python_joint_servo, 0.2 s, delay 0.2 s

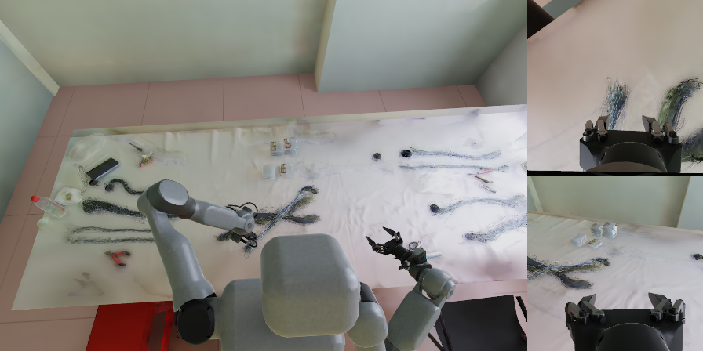R joints 84 -75 -87 116 5 -28 -79, 300 -442 216, 76 33 -56, 39 -92 -1, 89. L joints 136 69 -62 -111 39 -22 32, 346 118 75, 1 1 -100, 55 84 2, 59. Camera -29 26 1393, 48 -1 -88, -6 -100 -2
right.servo_j([1.470, -1.303, -1.510, 2.030, 0.079, -0.497, -1.379])
right.gripper.move(0.089)
left.servo_j([2.375, 1.206, -1.091, -1.933, 0.682, -0.375, 0.556])
left.gripper.move(0.059)

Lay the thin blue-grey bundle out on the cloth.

left.servo_j([2.404, 1.269, -1.096, -1.881, 0.754, -0.458, 0.498])
left.gripper.move(0.057)
